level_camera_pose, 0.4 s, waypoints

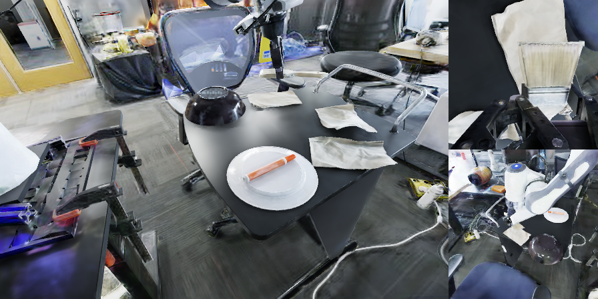R 160 251 698, 21 98 -6, 22 1 97, 52. Camera 343, -4 62 79, 100 7 0
R540563425521598494522501597052

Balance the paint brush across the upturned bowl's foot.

R489557417523597494523500597011
